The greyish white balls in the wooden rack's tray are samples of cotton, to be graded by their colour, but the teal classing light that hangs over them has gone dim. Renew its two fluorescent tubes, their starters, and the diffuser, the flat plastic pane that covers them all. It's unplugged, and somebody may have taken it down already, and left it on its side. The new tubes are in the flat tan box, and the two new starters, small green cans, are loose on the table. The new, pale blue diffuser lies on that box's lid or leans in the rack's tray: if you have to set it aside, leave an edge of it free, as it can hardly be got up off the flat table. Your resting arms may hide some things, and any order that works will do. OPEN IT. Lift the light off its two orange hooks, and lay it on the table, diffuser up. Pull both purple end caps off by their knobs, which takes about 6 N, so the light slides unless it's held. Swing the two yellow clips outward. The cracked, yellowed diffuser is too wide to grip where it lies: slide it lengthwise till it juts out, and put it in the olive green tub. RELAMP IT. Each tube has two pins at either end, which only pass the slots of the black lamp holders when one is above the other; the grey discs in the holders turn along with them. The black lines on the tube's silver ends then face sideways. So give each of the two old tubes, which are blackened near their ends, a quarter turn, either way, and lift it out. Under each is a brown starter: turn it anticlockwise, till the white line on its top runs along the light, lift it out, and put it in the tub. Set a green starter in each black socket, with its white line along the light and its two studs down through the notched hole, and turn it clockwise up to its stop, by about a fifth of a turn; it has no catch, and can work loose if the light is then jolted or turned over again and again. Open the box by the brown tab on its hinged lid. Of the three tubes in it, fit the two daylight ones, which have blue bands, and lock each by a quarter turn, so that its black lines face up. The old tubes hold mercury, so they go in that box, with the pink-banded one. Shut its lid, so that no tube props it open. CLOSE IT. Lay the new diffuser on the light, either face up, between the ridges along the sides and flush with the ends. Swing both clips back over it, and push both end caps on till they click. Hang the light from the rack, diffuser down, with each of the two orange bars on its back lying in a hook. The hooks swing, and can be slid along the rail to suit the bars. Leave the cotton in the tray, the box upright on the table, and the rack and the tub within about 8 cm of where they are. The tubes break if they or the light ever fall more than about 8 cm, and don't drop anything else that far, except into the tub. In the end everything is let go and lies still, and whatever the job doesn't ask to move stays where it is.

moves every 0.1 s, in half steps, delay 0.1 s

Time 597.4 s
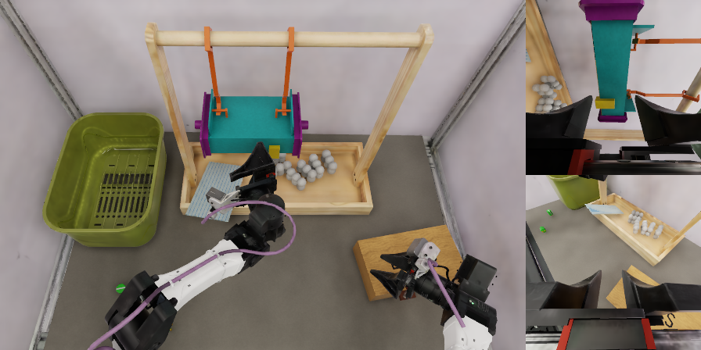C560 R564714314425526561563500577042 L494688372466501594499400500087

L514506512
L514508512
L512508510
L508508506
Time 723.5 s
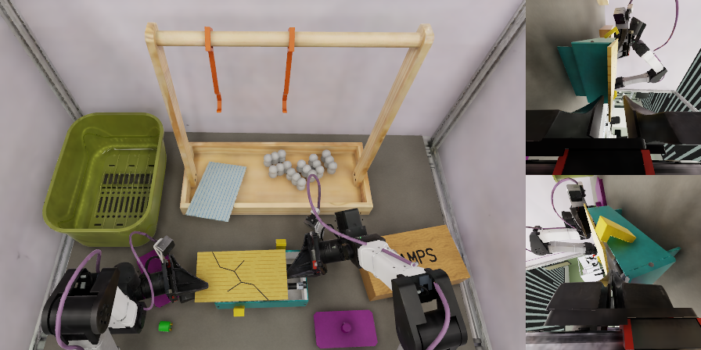C560 R513738314407536494536593500000 L464737308596504526504400502040

hold
hold
hold
L500498500500500500473
L500500500500500500473
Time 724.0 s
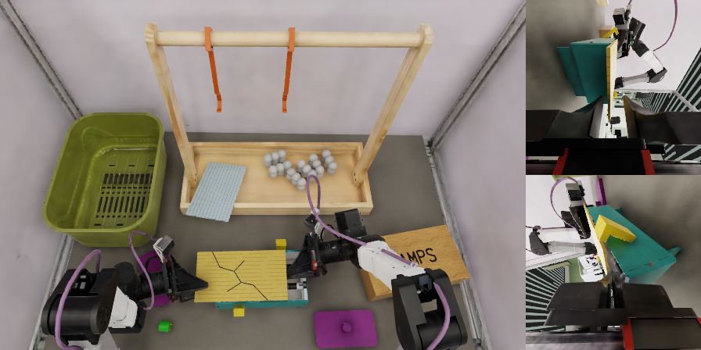C560 R513738314407536494536593500000 L464737308596504527504400502037

L500500500500500500480
hold
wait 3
R498498499 L501498498497500500500
R497496500 L501492498493500499500
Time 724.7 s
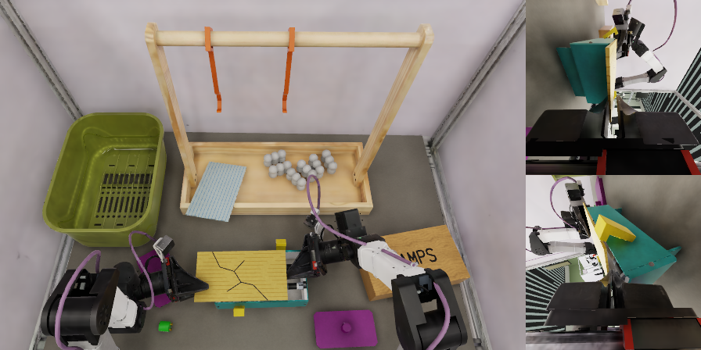C560 R513738314407536494536593499000 L464736308596504527504400502014

R494496501 L501486498493500499500
R493494502 L498482499494500501500
R493492502 L498480499497500500500
R493490505 L500478500500500500500
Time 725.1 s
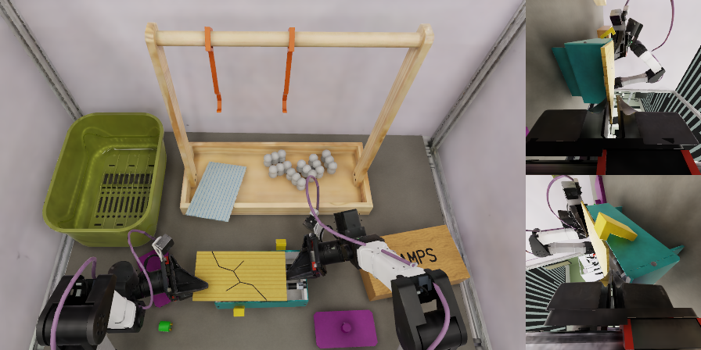C560 R512738313407536493536593499000 L464734308596504527504400502014

R495492506 L500488500
R496492507
R498496509
R498496509
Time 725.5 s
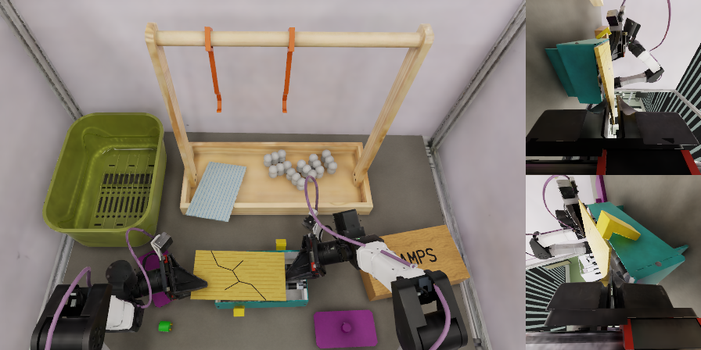C560 R512737313407536492536593499000 L464731308596504527504400501014

R498496509 L500502500497500500487
R498496509 L500502500497500500487
R498496509 L500502500497500500493
R498500509
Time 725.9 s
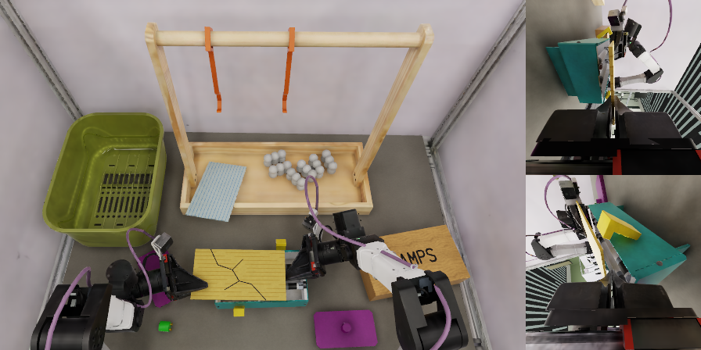C560 R512736313407536493536593498000 L464732308596504527503400503004

R499502507
R501502506
R501504506 L500480500500500500497
R500502503 L500464500497500500497
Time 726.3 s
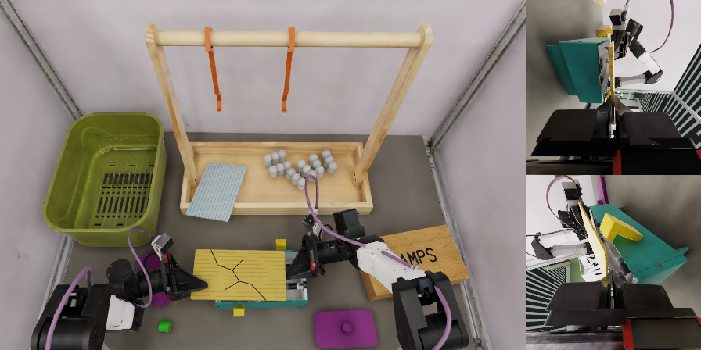C560 R511736313407536493536593499000 L464732308596504527503400504004

L501462498494500501497
L500466500494500501497
L500482500492500501497
L500490500490500500497
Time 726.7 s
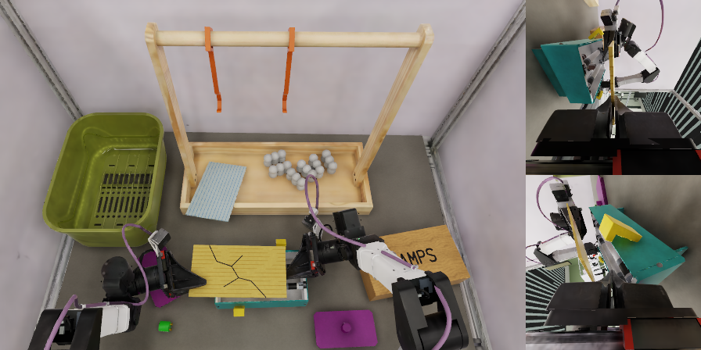C560 R511736313407536494536593500000 L464724308596504527504400501004

L500490500
L500488500497500500497
L499484502500500500497
L499482502
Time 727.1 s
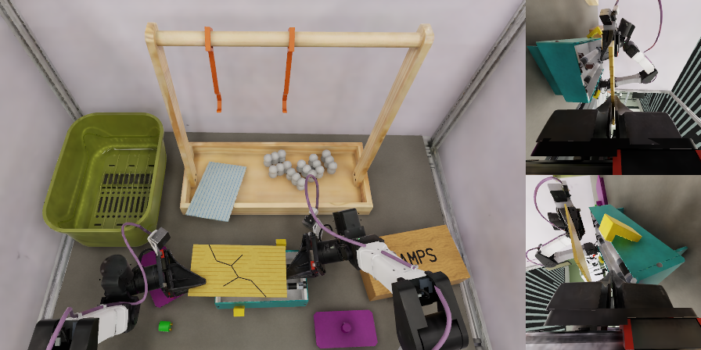C560 R511736313407536494537593500000 L464722308596504527504400503004

L500486503
L502494501
hold
hold
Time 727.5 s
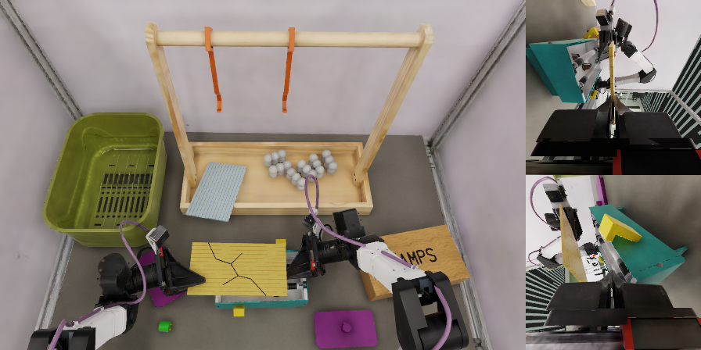C560 R511736313407536494537593500000 L464720308596504527504400502004

hold
hold
hold
R521488494500498500500 L499470502494500501497
R543474486498494499500 L500442500489498501497
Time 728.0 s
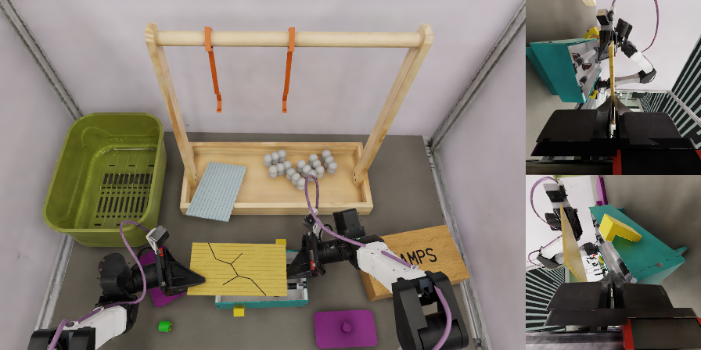C560 R511736313407537494537593500000 L464720308596504527504400504004

R552468484498494499500 L498428499486498501497
R564460486501496496500 L494422501489494504497
R565460481501496493500 L487436510484488507497
R568460478498494490500 L483440514483482512497
